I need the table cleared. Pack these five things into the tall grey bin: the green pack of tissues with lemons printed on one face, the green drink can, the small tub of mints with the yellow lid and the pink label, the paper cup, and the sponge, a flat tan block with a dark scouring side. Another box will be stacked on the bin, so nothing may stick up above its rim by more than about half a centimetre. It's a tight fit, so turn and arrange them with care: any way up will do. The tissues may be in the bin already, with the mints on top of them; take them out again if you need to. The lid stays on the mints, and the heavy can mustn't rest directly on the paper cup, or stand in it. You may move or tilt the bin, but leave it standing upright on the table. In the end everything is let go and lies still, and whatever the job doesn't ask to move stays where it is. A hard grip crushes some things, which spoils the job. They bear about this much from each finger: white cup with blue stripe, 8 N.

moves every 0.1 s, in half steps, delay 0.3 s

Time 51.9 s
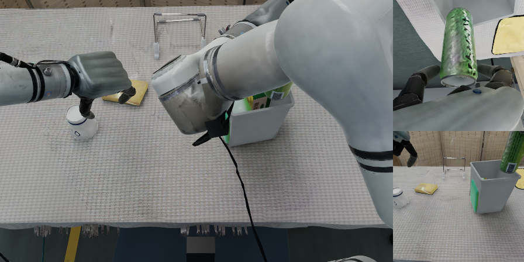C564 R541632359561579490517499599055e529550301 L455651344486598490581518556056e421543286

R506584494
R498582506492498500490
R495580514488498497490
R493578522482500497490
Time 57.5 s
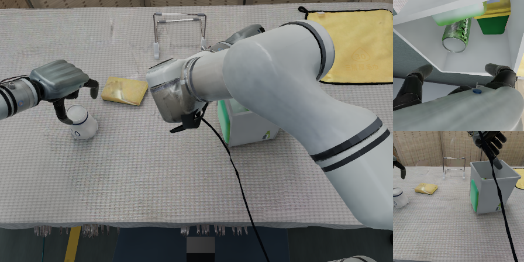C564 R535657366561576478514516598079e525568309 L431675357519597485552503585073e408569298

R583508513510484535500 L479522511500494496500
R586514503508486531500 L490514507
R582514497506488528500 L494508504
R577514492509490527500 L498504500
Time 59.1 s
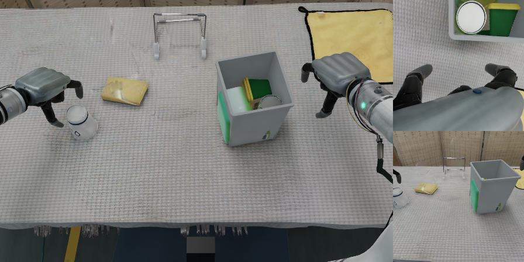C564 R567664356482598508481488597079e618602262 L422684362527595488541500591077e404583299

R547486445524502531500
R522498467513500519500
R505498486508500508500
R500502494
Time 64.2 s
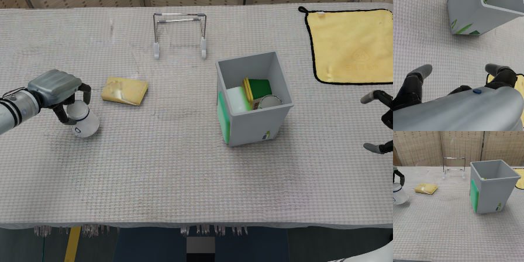C564 R587660337452580537497456590079e606611223 L431682362527596488541500591051e406579299

L584428507502502496500
L588432507
L590436507502502496500
L594436507
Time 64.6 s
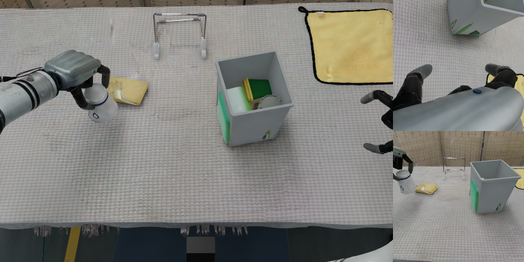C564 R587660337452580537497456590079e606611223 L447667363529595490542497591051e413566299

L594442507
L598444507502502498500
L600448508502504496500
L598454507e562472495
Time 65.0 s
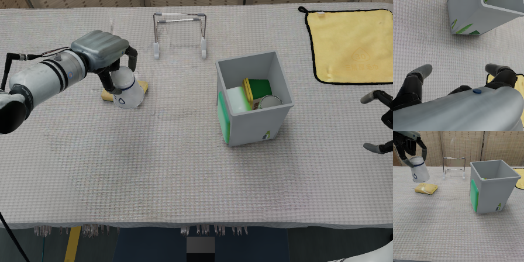C564 R587660337452580537497456590079e606611223 L463656365530595491542495591051e421557299

L602460510502502498500
L608462508
L606470508502504498500
L606474510
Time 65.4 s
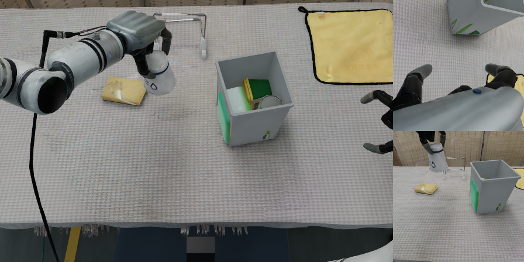C564 R587660337452580537497456590079e606611223 L483645367531595492543493590051e435550298

L606482510502502500500
L608486510504502500500
L608498510
L607504512
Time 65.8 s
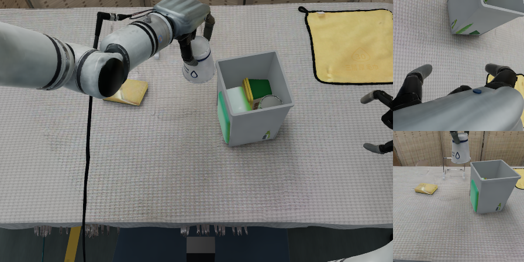C564 R587660337452580537497456590079e606611223 L504639369533594493544491590051e452547297

L590516509
L574526508
L550526505
L536518502
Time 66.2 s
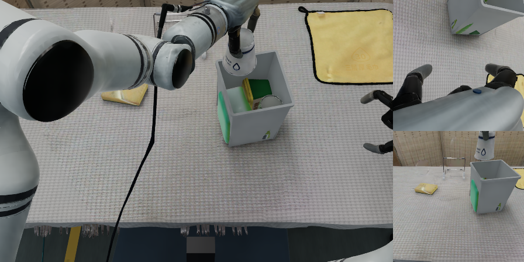C564 R587660337452580537497456590079e606611223 L526638372533594494544490589051e471551294

L518510503
L506506498
hold
hold
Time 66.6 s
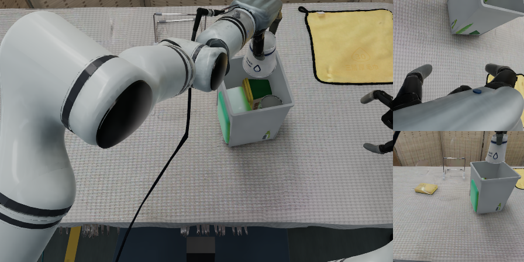C564 R587660337452580537497456590079e606611223 L536641373533594494544490589051e480558292

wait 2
L504526502498496502500
L510550505494490506500
L510566501496494508500
L512564503
L506556504
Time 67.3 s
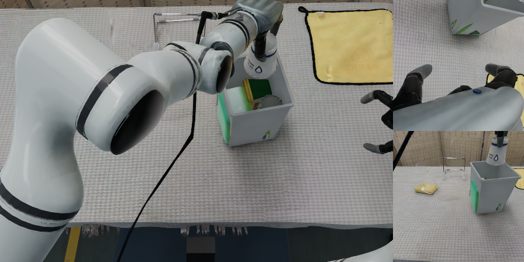C564 R587660337452580537497456590079e606611223 L537645374532594494542491590050e483561292

L502546504
L502524502
L500508500
hold
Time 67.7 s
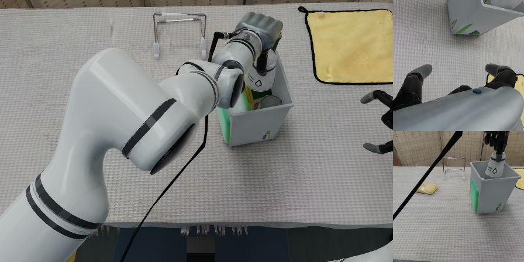C564 R587660337452580537497456590079e606611223 L538657374530595494541493591050e489570292

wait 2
L502506502
L504510502
L502512500
L500514500
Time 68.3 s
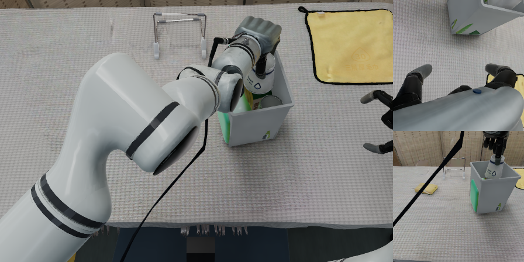C564 R587660337452580537497456590080e606611223 L538659375530595494541493591050e490572292

L498516502
L498514502
L498512500
L500514500
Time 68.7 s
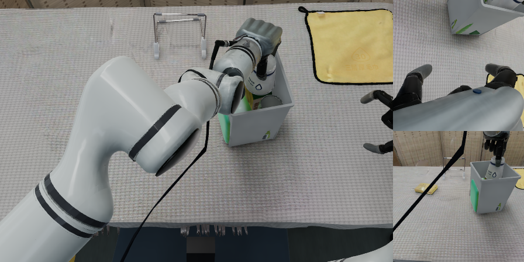C564 R587660337452580537497456590080e606611223 L539661375530595494541493591050e490574293

L500512500
L498510500
L498508500
L500510500
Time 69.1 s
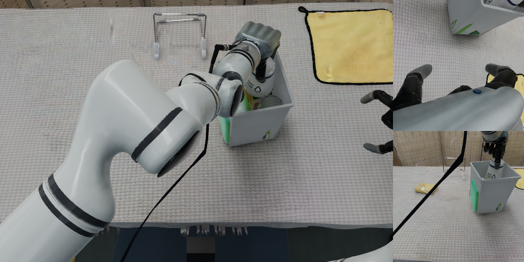C564 R587660337452580537497456590080e606611223 L539664375530595494541493591050e490576293

L500508500
L498508500
L500508498
L500510498
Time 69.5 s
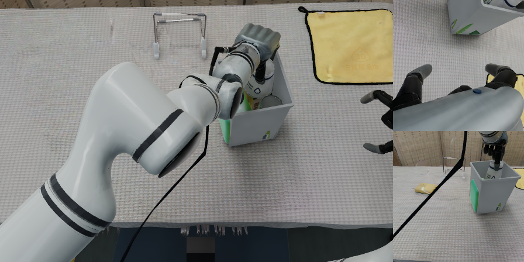C564 R587660337452580537497456590080e606611223 L539665375530595494541493591050e490578294

L500508500
L500508500
L500508498
L500506500
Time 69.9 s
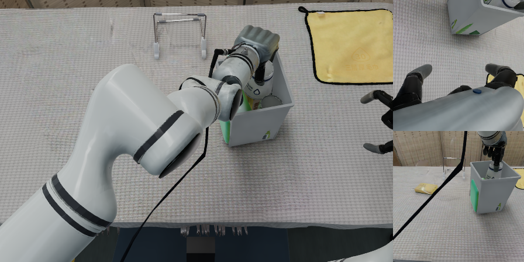C564 R587660337452580537497456590080e606611223 L539667375530595494541493591050e490579294

hold
hold
L498502498
L498502498
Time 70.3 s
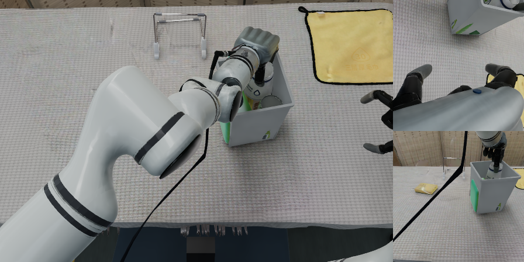C564 R587660337452580537497456590080e606611223 L539667375530595494541493591050e490579294

hold
hold
hold
L500500500498500500512
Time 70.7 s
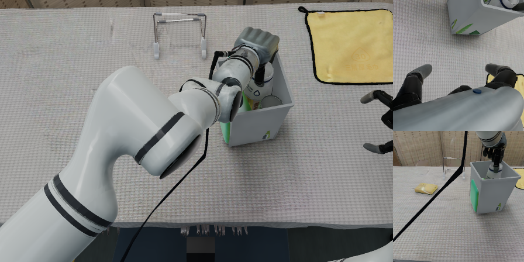C564 R587660337452580537497456590080e606611223 L539668375530595494541493591050e490579294

L498500500498500500512
L498498500500500500506
hold
hold
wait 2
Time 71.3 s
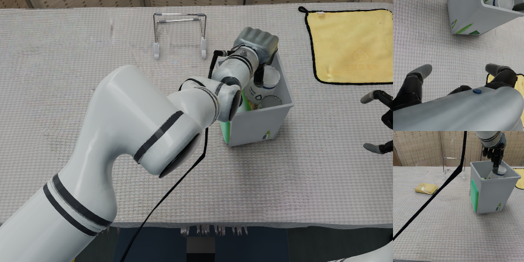C564 R587660337452580537497456590080e606611223 L538668375530595493541494591055e490579294

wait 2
L496476498500500500505
L490450493500500500505
L478434501502500498507
L462436504500500498506
L429466510499494516511
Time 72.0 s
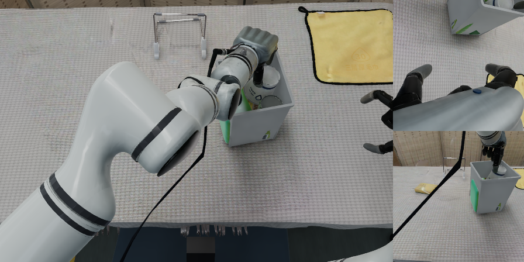C564 R587660337452580537497456590080e606611223 L538665374529595493541494591056e489576294

L405492515498490532510
L395512514498490534510
L395518516500490528508
L397530514501492526509
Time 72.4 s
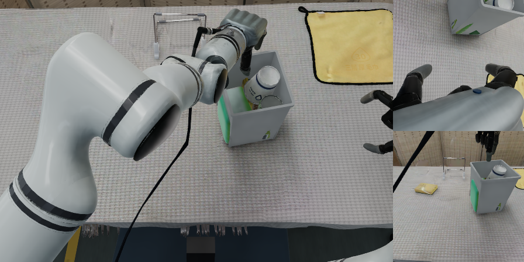C564 R587660337452580537497456590080e606611223 L525656375519598493539499592066e486566293

L399536514501492524507
L399542514503492522508
L399546514503494520507
L401552515503494520508
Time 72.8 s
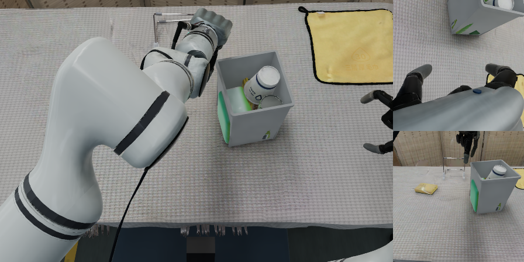C564 R587660337452580537497456590080e606611223 L504660379501600494533505594074e487567292

L403554517505492518507
L407558515505492518508
L409560513505492518507
L415566513507492518506
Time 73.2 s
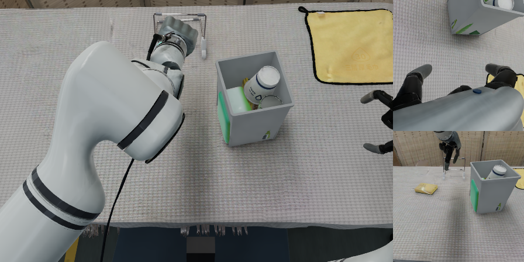C564 R587660337452580537497456590080e606611223 L487668382489599497528506596081e487573295

L417570513509492519505
L433568510509492519500
L448562507511490519500
L468548504507492512500
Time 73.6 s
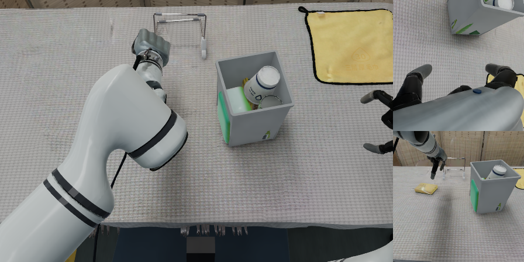C564 R587660337452580537497456590080e606611223 L469681385477597500522505598087e487587298

L480538499504496508500e484536505
L490516501e483504515
L500506500502496494500
hold
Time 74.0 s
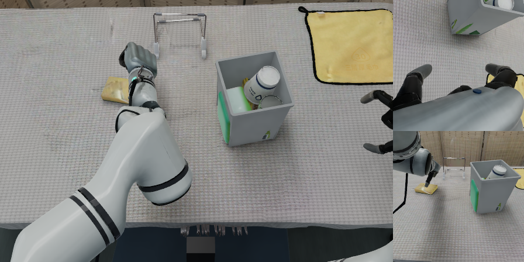C564 R587660337452580537497456590080e606611223 L459692386465594505516501599087e489606294

hold
hold
hold
L492520498
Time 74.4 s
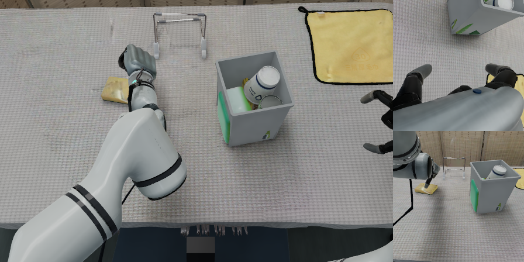C564 R587660337452580537497456590080e606611223 L458693386465594505515500599087e486607296

L488536497500502500500
L486542493
L490532497500504502500e467508522
L492522498e466498526
L494518500
L498514502
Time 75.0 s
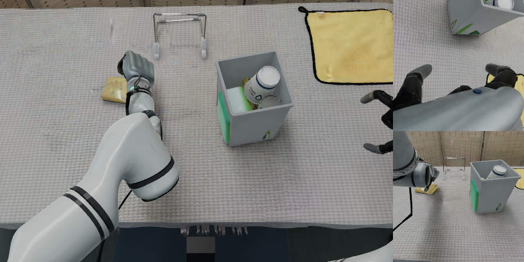C564 R587660337452580537497456590080e606611223 L456700386464593506518501598087e483610298

L498516500
L496516498e475502515
L494516498e471500518
L496514500
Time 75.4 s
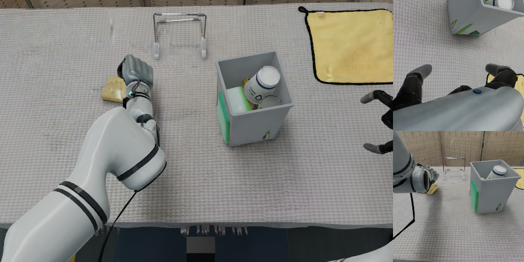C564 R587660337452580537497456590080e606611223 L456703386465594506517500599087e478611301

L498508500
L500504500
L500502498500500500460
L500502498500500500460
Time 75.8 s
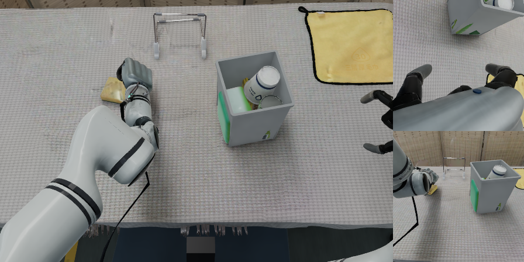C564 R587660337452580537497456590080e606611223 L455706386465594506517500599087e474612303

L500502498498502500470
L502502498498502500479
L498502498500500502479
L500500500500500500479
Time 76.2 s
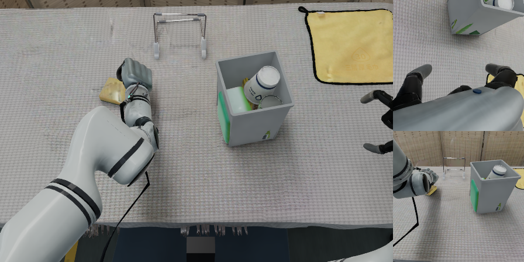C564 R587660337452580537497456590080e606611223 L455706386466594506517500599060e474613303

hold
hold
hold
hold
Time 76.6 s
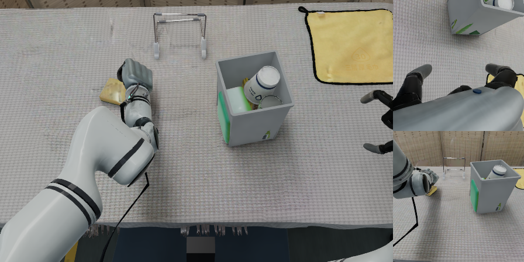C564 R587660337452580537497456590080e606611223 L455706386465594506517500598060e474613302

L500500500500500500526
L500500500500500500526
L500500500500500500514
hold
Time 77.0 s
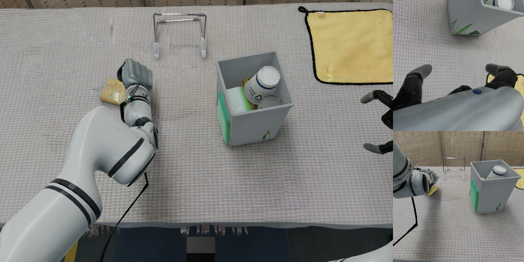C564 R587660337452580537497456590080e606611223 L455706386465594506518500598061e474613303

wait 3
L496504500500504500500
L492508498500508500500
L490506495500506502500
L490508495500506502500e477498513
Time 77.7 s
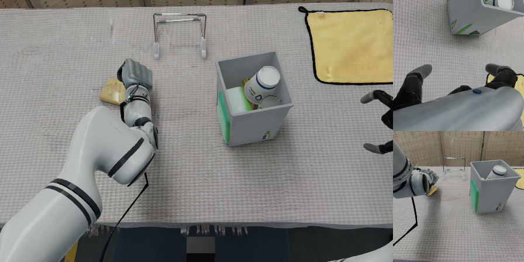C564 R587660337452580537497456590080e606611223 L455706386466594506518500598074e474613303

L492510498500510500500e467498516
L492508498
L494502498
hold
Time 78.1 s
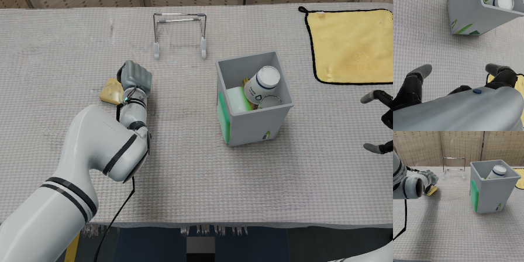C564 R587660337452580537497456590080e606611223 L454708385466594508524500597074e472613304

L500500500502498500460
L502500500502500500460
L502502498500500500484
L498502498500500500484
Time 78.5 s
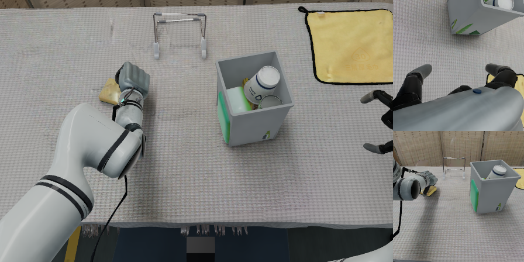C564 R587660337452580537497456590080e606611223 L452708385465593509525500597058e469613305

L500500500500500500484
hold
hold
hold
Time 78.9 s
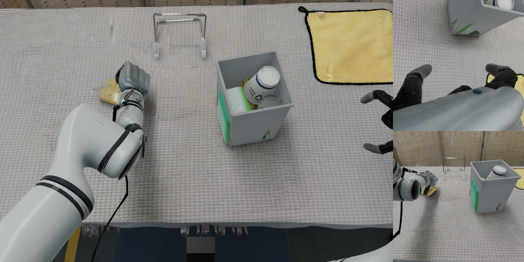C564 R587660337452580537497456590080e606611223 L453708385466594509525500597058e469613305

hold
L506476498494510502490
L510452497490520503490
L520420497490528507490
L533408490488530507490e499384518
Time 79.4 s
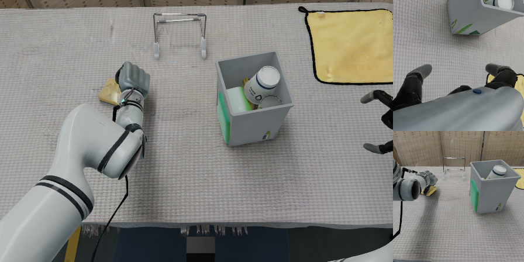C564 R587660337452580537497456590080e606611223 L453708385466594508527501596058e470611305

L549402487490528507490e498378508
L557402483490526505490
L565406478488526503490
L565408478488526503490
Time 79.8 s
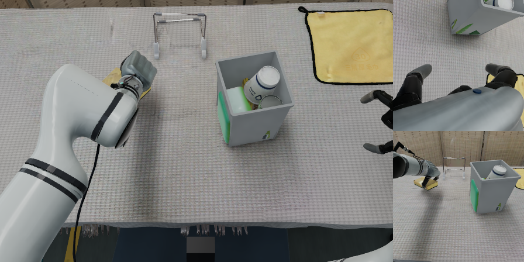C564 R587660337452580537497456590080e606611223 L459693382463593507544511589058e471592308

L569414476488526505490
L573418476488526505490
L580422474488526503490
L582426473490526503490
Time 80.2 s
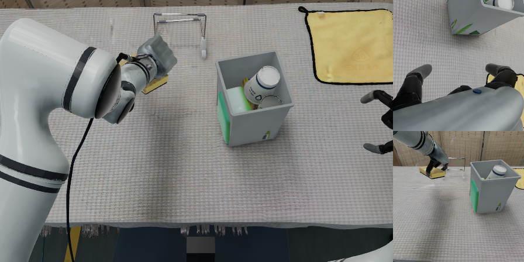C564 R587660337452580537497456590080e606611223 L472674378461592506560521577058e470570305

L588432473488528505490
L592436471488530505490
L596446473486532505490
L598456469484532505490
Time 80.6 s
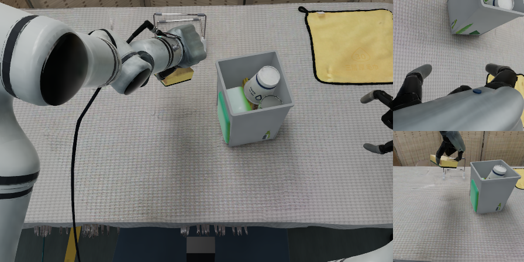C564 R587660337452580537497456590080e606611223 L488659372458591505573531561058e465556300

L602472468480536505490
L606488466478540507490
L592512467482524503490
L578526472490512499490
